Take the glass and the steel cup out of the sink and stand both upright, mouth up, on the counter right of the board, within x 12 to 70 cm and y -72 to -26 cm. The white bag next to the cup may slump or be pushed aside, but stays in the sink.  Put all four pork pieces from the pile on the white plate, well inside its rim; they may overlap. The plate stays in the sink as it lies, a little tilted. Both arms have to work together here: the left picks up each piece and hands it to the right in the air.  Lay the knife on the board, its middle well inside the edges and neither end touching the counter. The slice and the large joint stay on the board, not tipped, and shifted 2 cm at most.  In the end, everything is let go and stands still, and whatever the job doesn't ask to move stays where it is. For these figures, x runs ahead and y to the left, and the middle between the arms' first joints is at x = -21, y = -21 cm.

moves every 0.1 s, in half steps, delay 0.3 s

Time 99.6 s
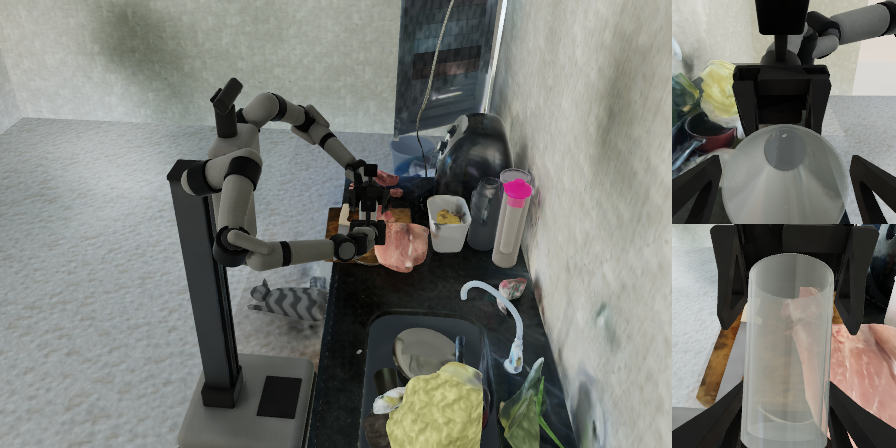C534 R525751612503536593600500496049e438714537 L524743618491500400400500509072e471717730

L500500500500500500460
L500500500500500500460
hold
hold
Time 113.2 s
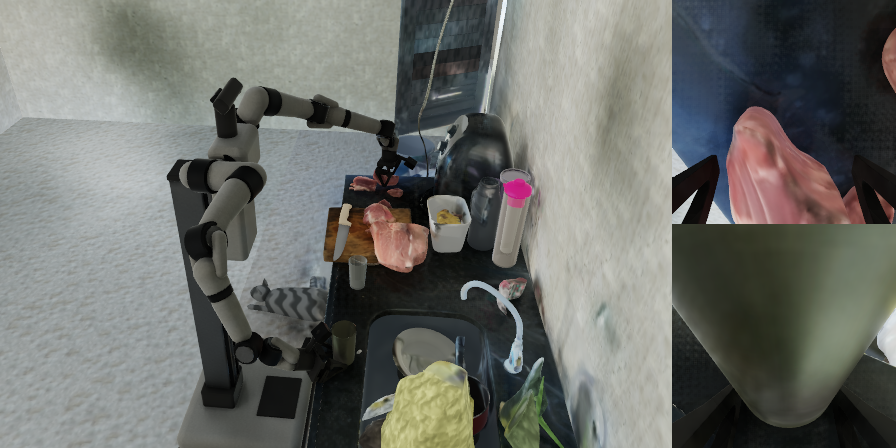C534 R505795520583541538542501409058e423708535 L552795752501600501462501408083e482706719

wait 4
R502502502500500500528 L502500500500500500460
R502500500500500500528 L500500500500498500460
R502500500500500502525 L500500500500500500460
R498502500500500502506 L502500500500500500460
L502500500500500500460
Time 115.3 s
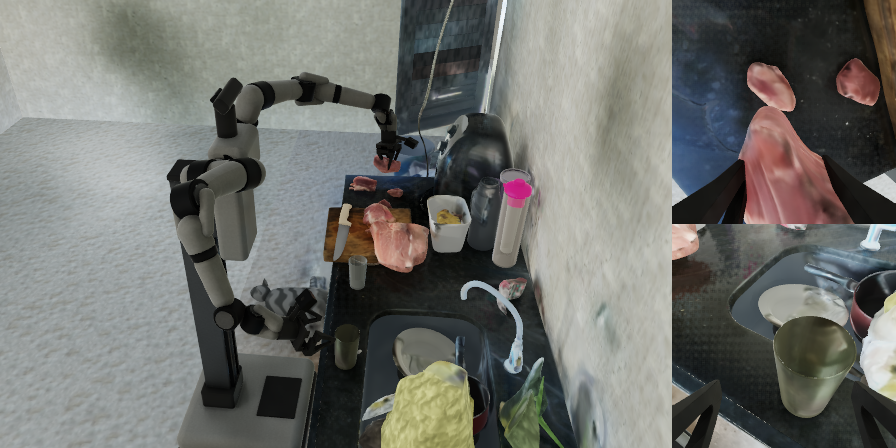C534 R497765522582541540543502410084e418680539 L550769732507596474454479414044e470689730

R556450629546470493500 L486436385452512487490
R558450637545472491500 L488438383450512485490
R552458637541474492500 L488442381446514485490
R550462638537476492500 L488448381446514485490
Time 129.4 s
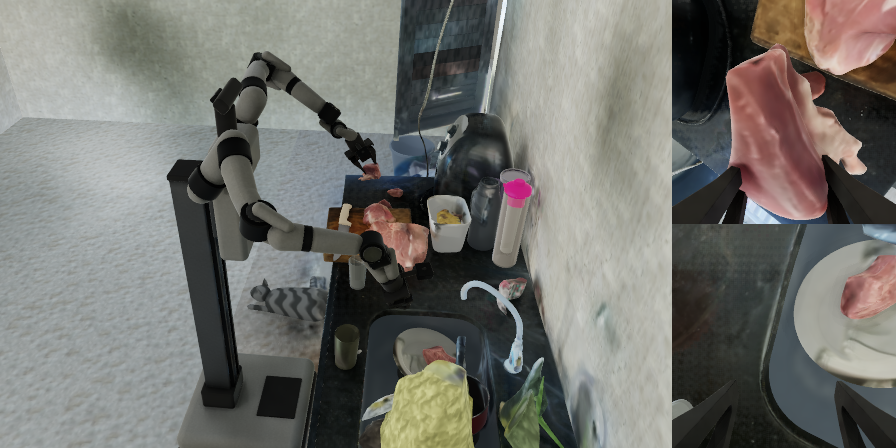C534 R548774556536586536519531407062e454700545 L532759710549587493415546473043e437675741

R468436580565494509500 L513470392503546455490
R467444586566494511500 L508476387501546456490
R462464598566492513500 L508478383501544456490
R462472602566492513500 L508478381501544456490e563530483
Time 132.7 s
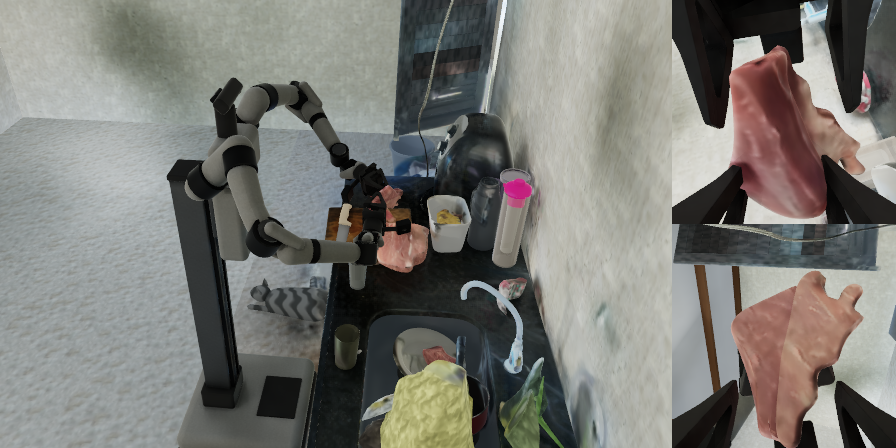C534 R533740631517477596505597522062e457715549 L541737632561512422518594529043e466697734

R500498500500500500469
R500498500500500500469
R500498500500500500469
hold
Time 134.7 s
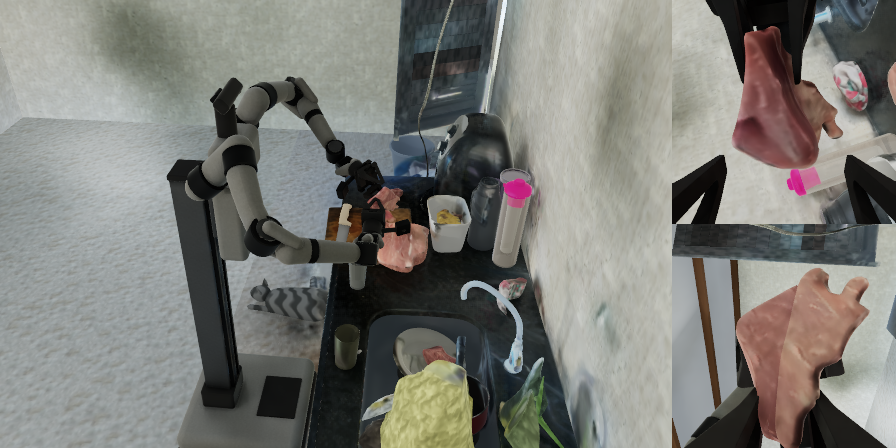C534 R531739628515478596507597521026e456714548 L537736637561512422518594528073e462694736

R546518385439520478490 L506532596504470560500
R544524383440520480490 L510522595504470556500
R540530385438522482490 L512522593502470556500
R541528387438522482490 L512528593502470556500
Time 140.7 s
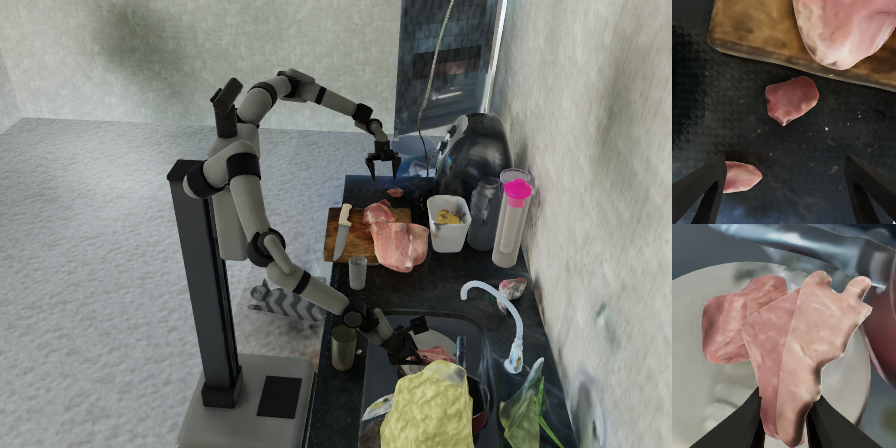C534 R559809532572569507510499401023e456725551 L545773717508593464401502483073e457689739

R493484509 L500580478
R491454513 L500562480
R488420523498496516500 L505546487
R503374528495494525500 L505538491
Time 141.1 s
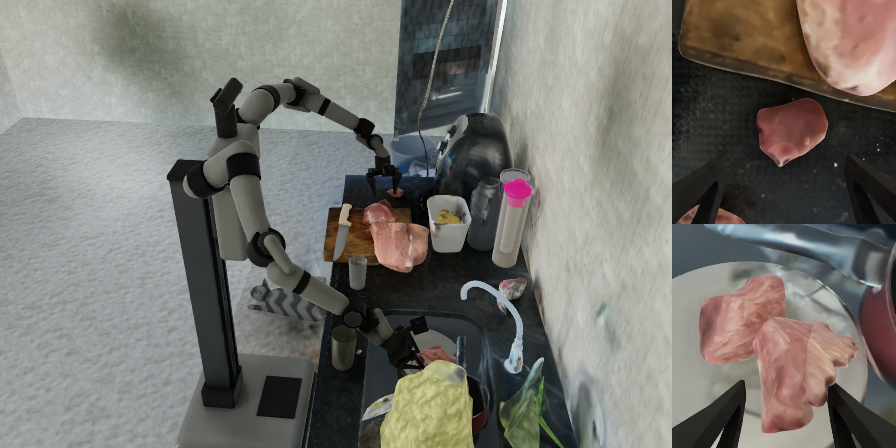C534 R559809532572569506509499400052e456724550 L545787710508593463402501481073e462697738

R528334535491492525500 L502524498
R542320534489490525500 L502508502
R537356528490492517500 L505500508
R531392527495494509500 L505498508
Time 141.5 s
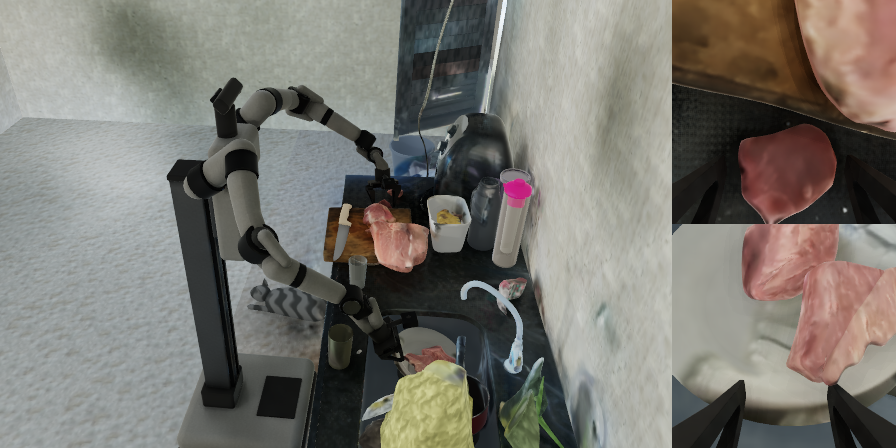C534 R547808542553585509511504401052e453717547 L545797706507593463402499481073e465703736

R526428513 L505498508
R530440501497496494500 L505498508
R532442495497498490500 L503500506
R532444497497498490500 L503500506
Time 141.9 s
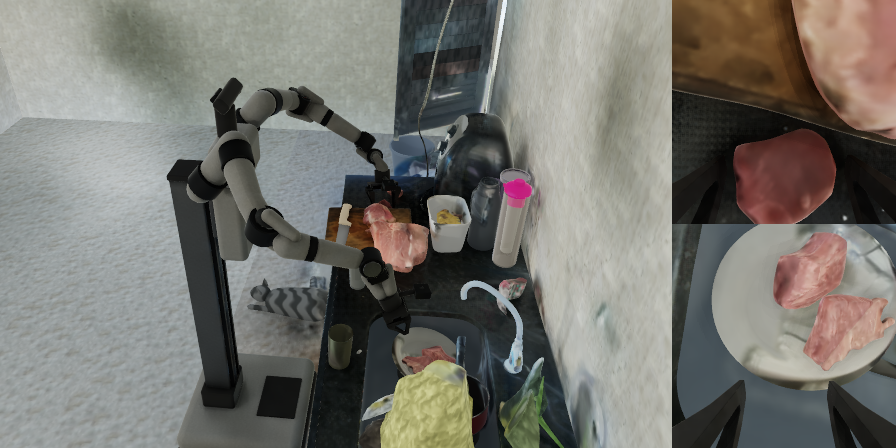C534 R548791547538592507514502401052e457706548 L545797706507593463402499481073e465703736

R531444493495498490500
R531444493495498490500
R525452493497500492500
R514474497
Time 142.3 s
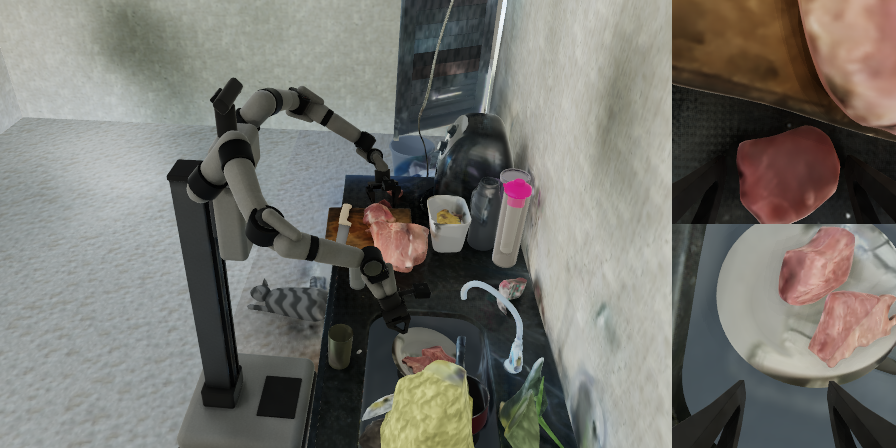C534 R548791547537593508515503401052e457706548 L545797707507593463402500480073e465703736

R508488499
R506492501
R504492500
R504494500
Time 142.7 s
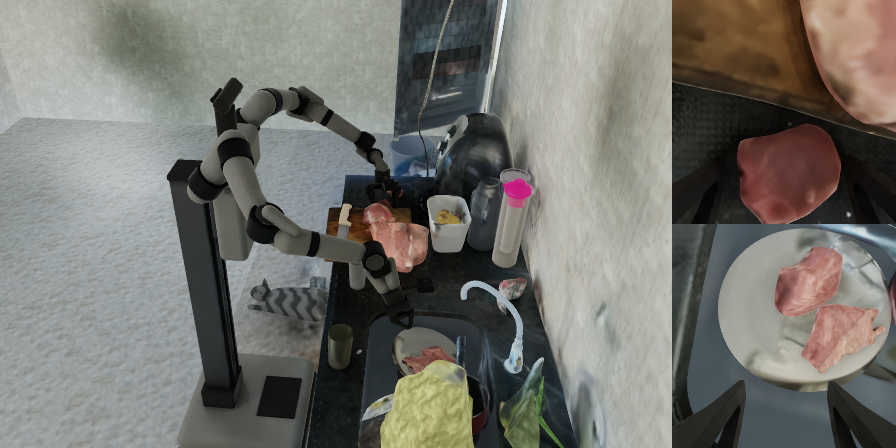C534 R550787547539592507515501401052e458704548 L545797707507593464402500480073e465703736

hold
hold
hold
R500500498500500500517 L500500500500500500460
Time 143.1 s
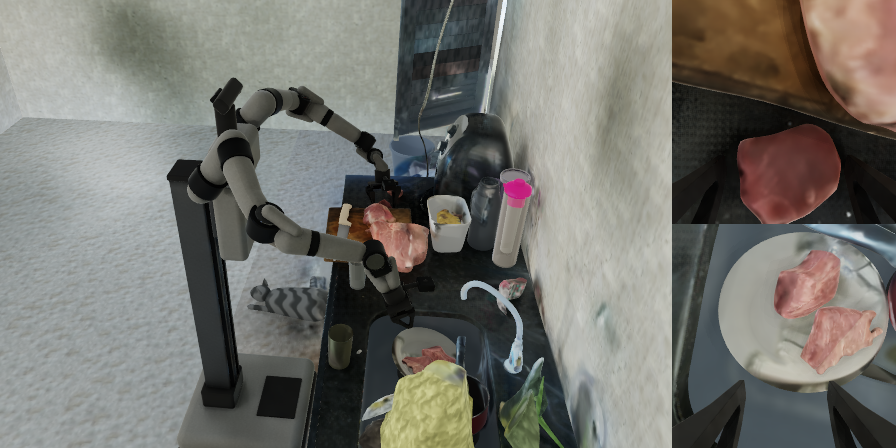C534 R551786547540592507515501401052e458704548 L545797707507593464402500480073e465703736

R500500498500500500517 L500500500500500500460
R500500498500500500509 L500500500500500500460
L500500500500500500460
L500500500500500500460
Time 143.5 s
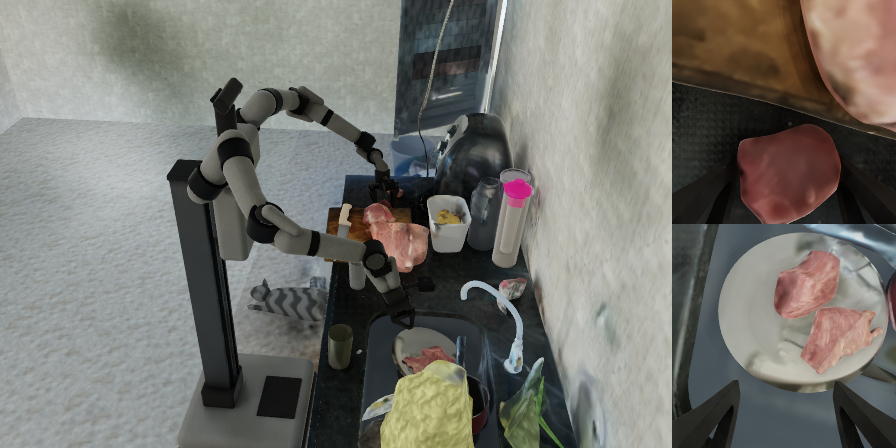C534 R551786547540592507515501401064e458704548 L545797707507593464402500480053e465703736

L500500500500500500460
R497482514512496499500 L498466504
R493466527522494500500 L499434506
R490434541538492500500 L499394492489504493490
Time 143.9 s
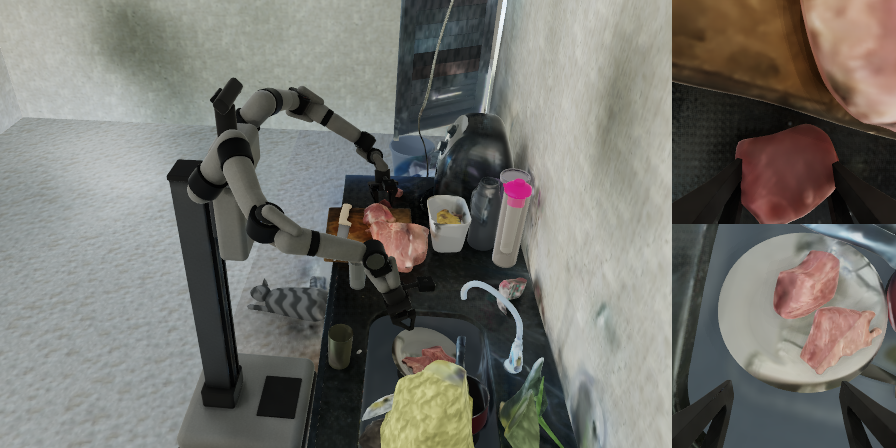C534 R551786546540592506515500401068e458704548 L545797707507593464402500480047e465703736

R485414552550490501500 L497374472478508486490
R484404558556488498500 L488380441462514478490
R482408560558486500500 L488390419449516471490
R481418564559486502500 L486402407445518470490
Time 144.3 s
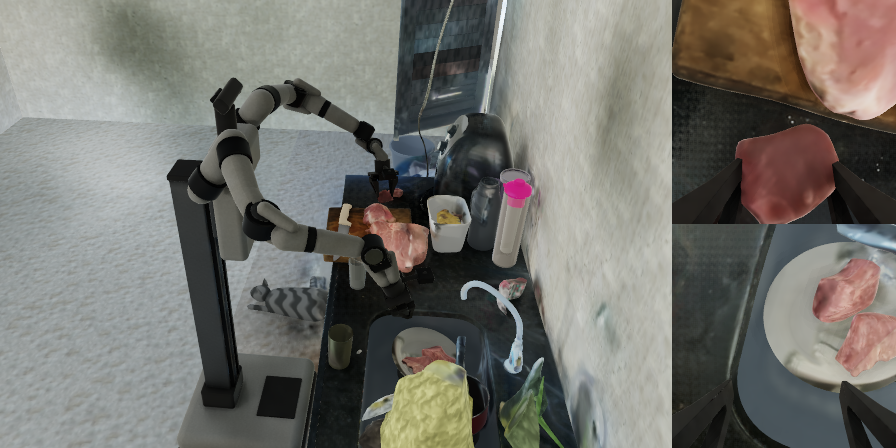C534 R550780553538589523519517403068e456701547 L545787707509592462402502480047e462697738

R483424572559488502500 L482412401447518471490
R484434578559488502500 L483424397445518472490
R482442582559488502500 L487430397443518470490
R483454590559486502500 L490446403443518472490
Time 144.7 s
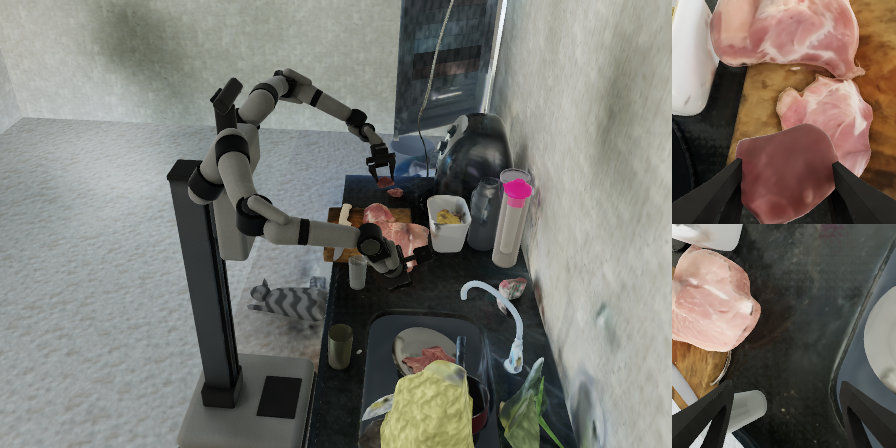C534 R547761568534571562529555422068e452696545 L544763691519572433402517490047e454690741

R480470597559486504500 L489454399443520472490
R481478611561484504500 L491458394443520472490
R485480622562484502500 L491462392443520470490
R488484620560486500500 L491462390441520470490
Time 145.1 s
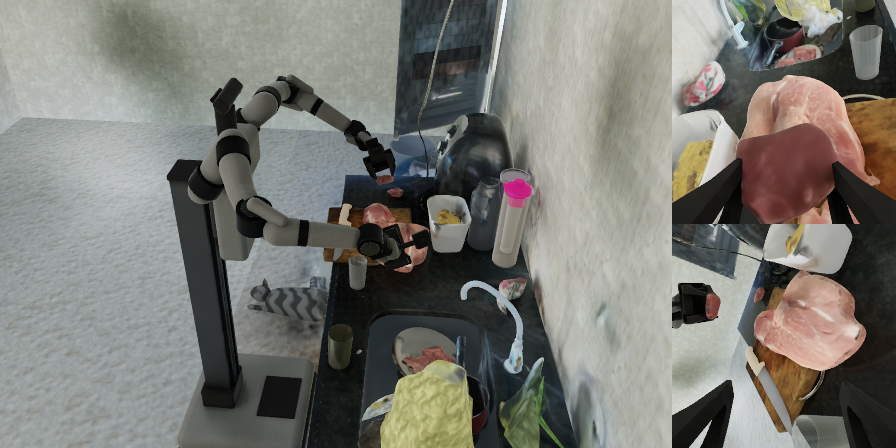C534 R544744585527535590535583457068e452698544 L542746669520531407408538493047e457698741

R488488616560486500500 L489464391443520472490
R490490598550488501500 L490468407451518477490
R490492581542490502500 L490470421460516480490
R493490553528494499500 L492478446472510487490
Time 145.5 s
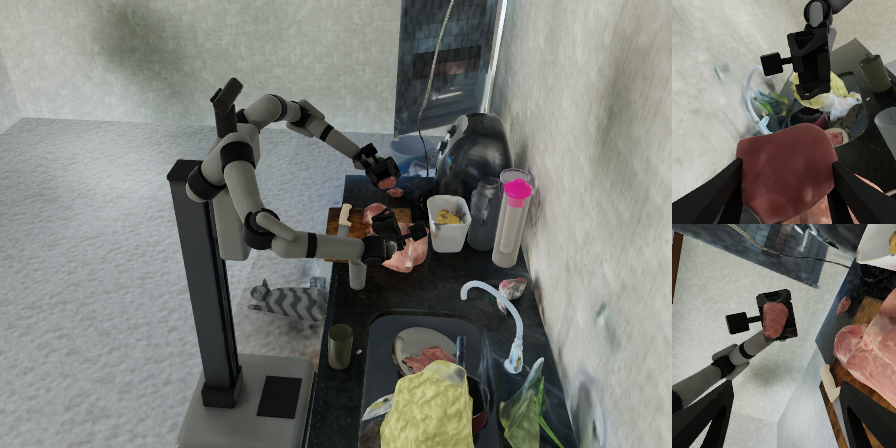C534 R541740606517500598536593493068e455707546 L541738651511494401416552487047e466716735

R498494534518498500500 L492488465483508492490
R500496516510500499500 L492494485491504495490
R501502506 L498498496
R500502504 L496498500
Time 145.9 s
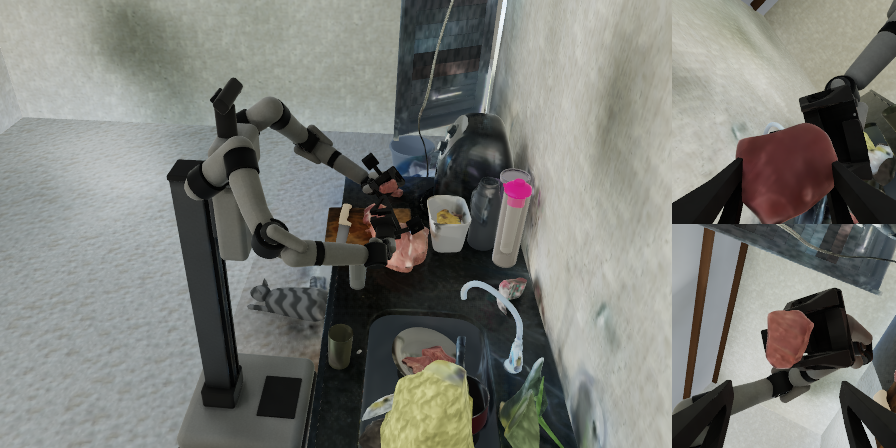C534 R539737623510471595535591524068e460718551 L540732635499465407422559479047e473733721

R500502504 L496496498
R500504502 L496496498
R500504502 L496496498
L498496498
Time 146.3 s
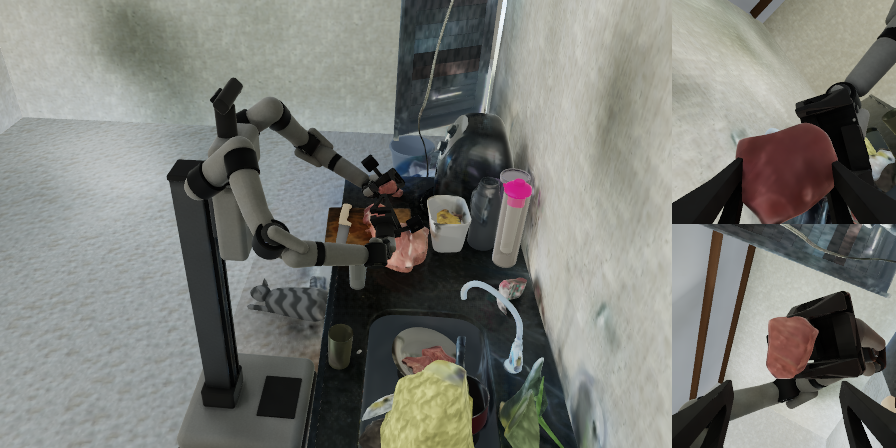C534 R539737624510469594535590526068e460719551 L540732634498463407422559478047e474735719

hold
hold
hold
hold
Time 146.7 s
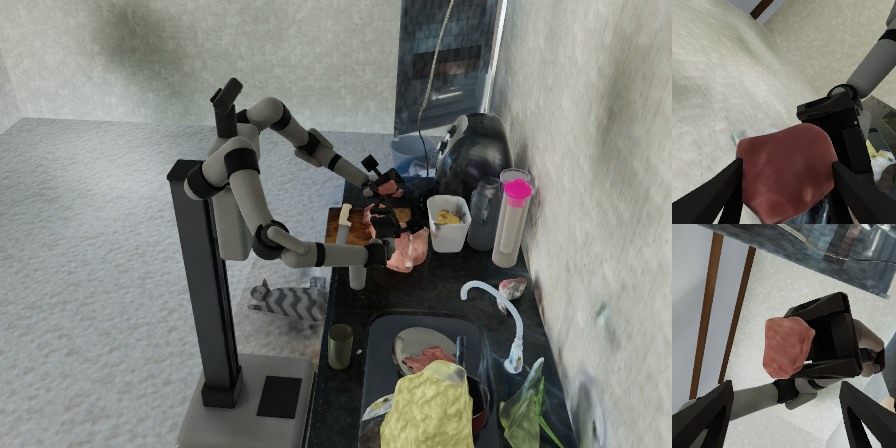C534 R539737624510468594536590526068e460720552 L540732634497463407423559478047e474735719

hold
R505492526500498502500
R511484551500498504500
R511478565
R506480560
R505482550
R505486544
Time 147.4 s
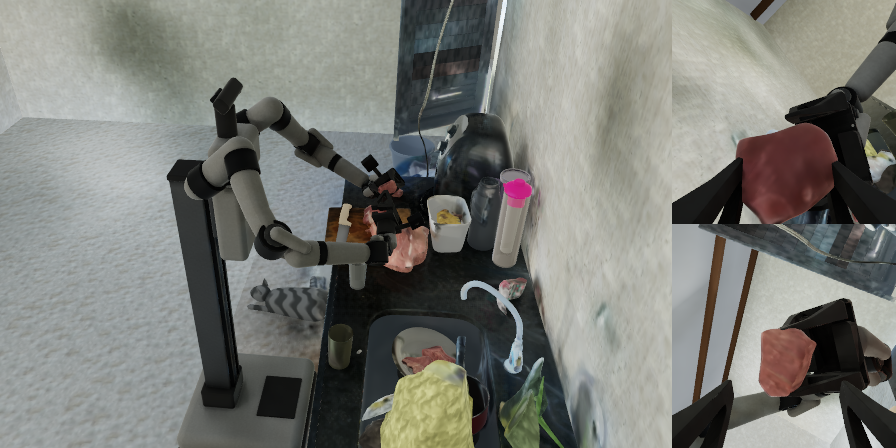C534 R541736630511467594534590528068e461721553 L540732634497463407423560478047e474735719

R501492526
R499498512
hold
hold
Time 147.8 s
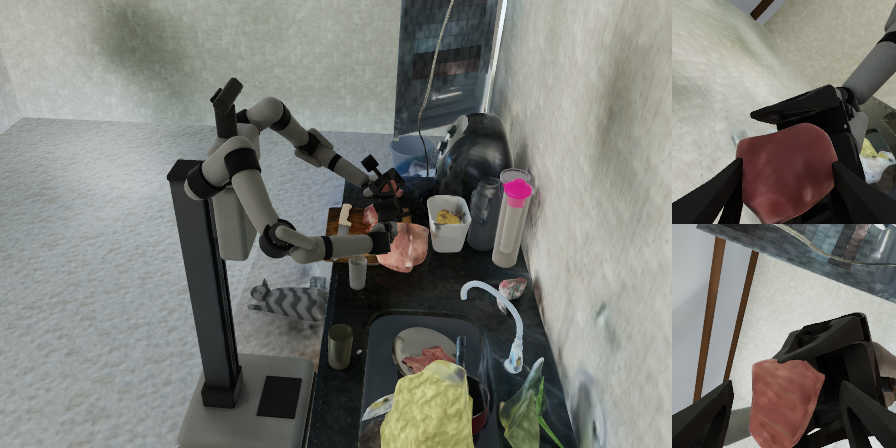C534 R542733638511466594534590528068e464722556 L540732634497463407423560478047e474735719

hold
R502502500496500500460
R502502500498500500460
R500500500498500502460
R498500500500498502462
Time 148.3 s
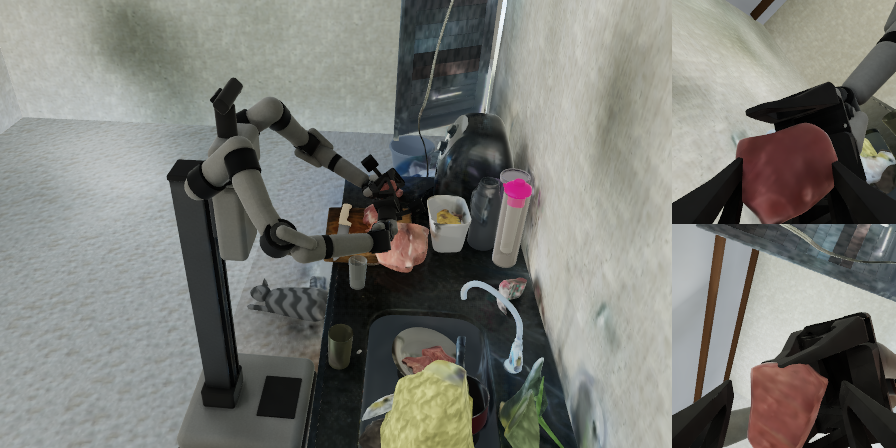C534 R542732640510466594534590529068e464722556 L540732634497463407423560478047e474735719

R500500498500498500462
R500500500500500500462
hold
hold
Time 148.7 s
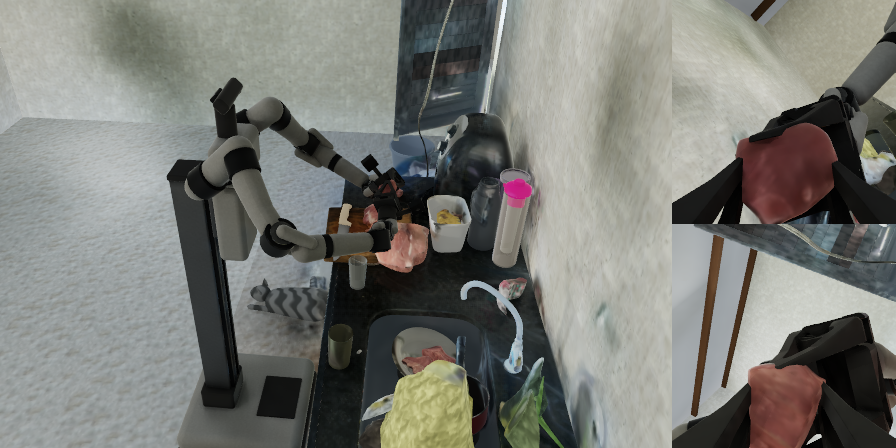C534 R542732640510467594534590528039e464721556 L540732634497462407423560478047e474735719

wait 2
L500502500500500500535
L500502500500500500535
L500500500500500500530
L500500500500500500510
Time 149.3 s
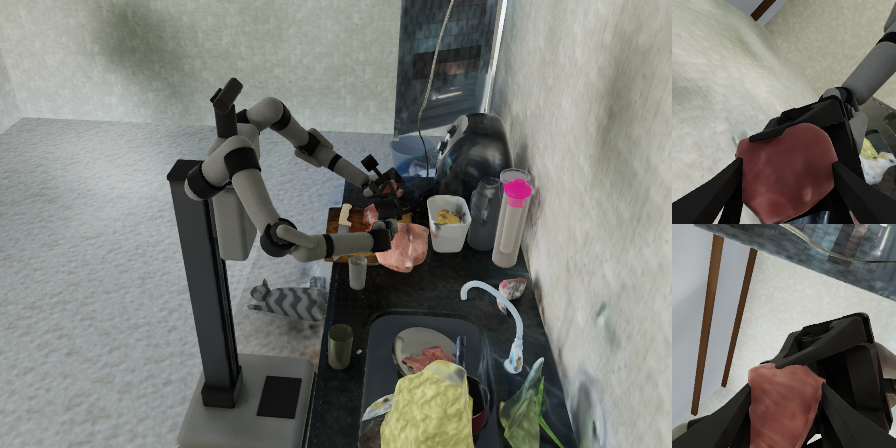C534 R542732640510467594534590528039e464721557 L540732634497462407423560478049e474735719

hold
hold
hold
R497510470 L501512528
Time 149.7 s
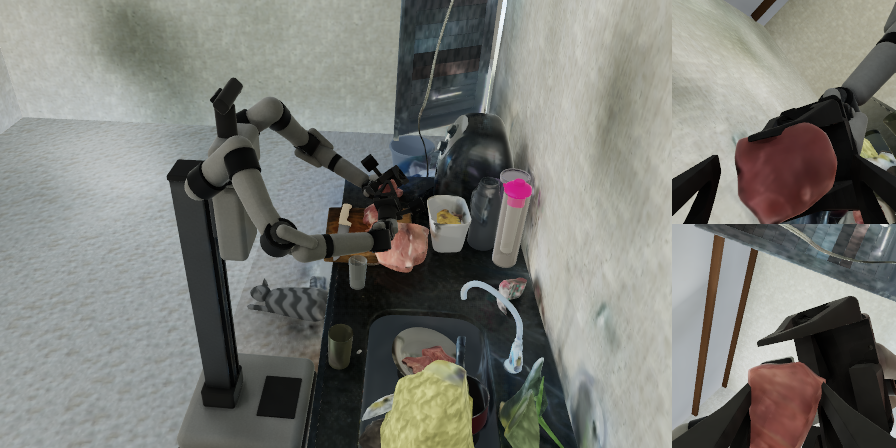C534 R542732640510467594534590528039e464721556 L540732634497462408423560478081e473735719

R494520440 L502524556
R500536403476504499490 L509534586515494507500
R513544378453512497490 L512538597530488513500
R516544366441516494490 L512530597544484520500
R522530365437516490490 L515520589553482525500
R520532367437514492490 L515510589557480524500
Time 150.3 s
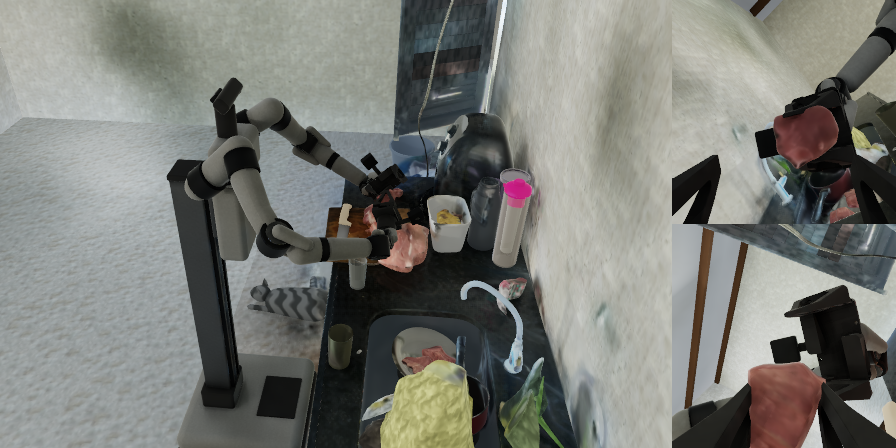C534 R541738629510477597534592519039e462718553 L540737645499467406422559480081e471732724

R518536367437514494490 L518510593557480522500
R519538375437516494490 L515514591557480522500
R520538381437516492490 L513514587557480524500
R519546389437514492490 L511514585555480524500
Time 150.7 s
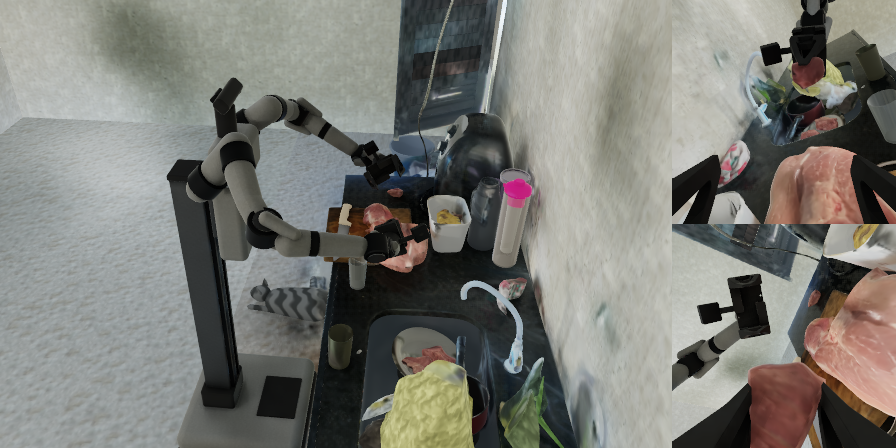C534 R544748602519519596538589475038e457706547 L543742662514503401413549489081e463712738

R517552394437514494490 L513514585555482522500
R520568399437514494490 L512520581555482524500
R526576401439514492490 L512520577555482524500
R525584415439514492490 L515526587555482522500
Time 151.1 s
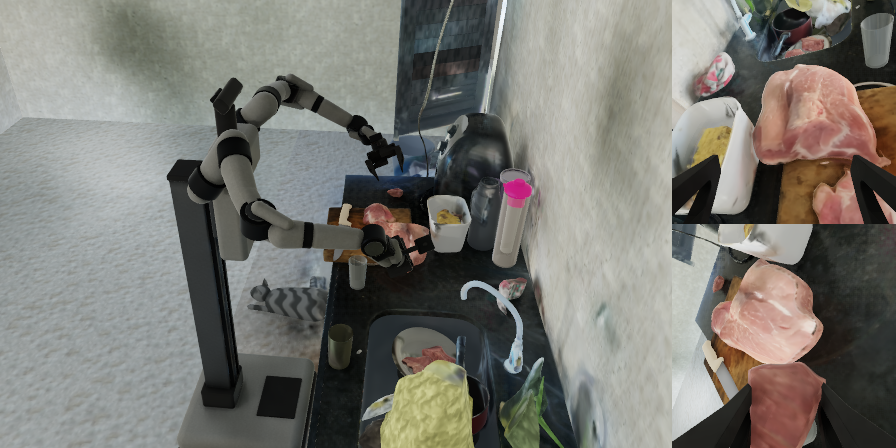C534 R548757579530558576536566435038e454700545 L546746679524543413407535492081e455694742

R525590433439512494490 L518534601553482525500
R526596455445510496490 L523546604553482527500
R523604465451510497490 L526550598553482525500
R518618478472506499490 L529546583551484523500
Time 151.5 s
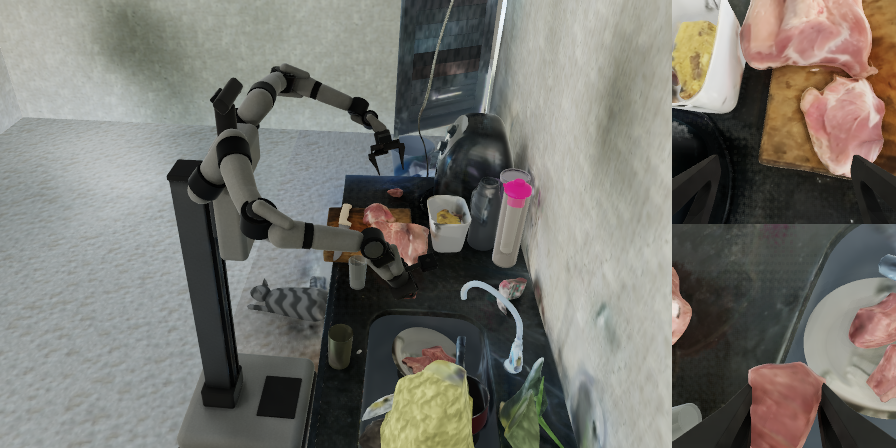C534 R553771557541583537529527408038e455700546 L549753697522577440403521490081e454686741

R518624496494500501490 L529546581549484523500
R509616505 L525540568540486520500
R509592511 L520536552532488517500
R509562513 L515522533521492510500
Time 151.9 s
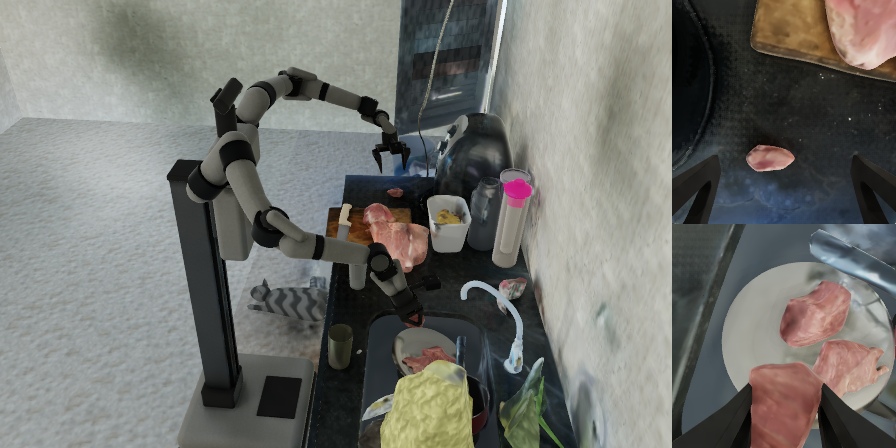C534 R558789550545589509524498403038e460709550 L552764717512595473402508483081e460688738

R507546513 L508512519515496507500
R507536507 L503504510508498503500
R507532505 L502498504
R501524506 L500496504
